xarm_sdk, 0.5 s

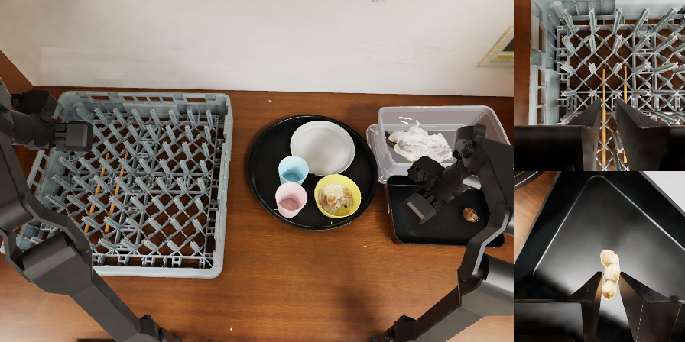R 332 -382 58, -2 1 -100, 56 -83 -2, 14. L 434 477 200, 38 0 -92, -3 -100 -1, 13. Camera 56 40 805, 44 0 -90, 0 -100 -1
right.set_servo_cartesian([331.9, -381.8, 57.5, -178.9, 0.5, 34.2])
right.set_gripper_position(135)
left.set_servo_cartesian([433.8, 477.0, 200.0, -179.1, -22.5, -2.3])
left.set_gripper_position(133)

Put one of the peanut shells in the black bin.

right.set_servo_cartesian([282.8, -447.0, 21.5, -179.0, 0.7, 9.2])
right.set_gripper_position(68)
left.set_servo_cartesian([433.7, 477.1, 199.8, -179.1, -22.4, -2.4])
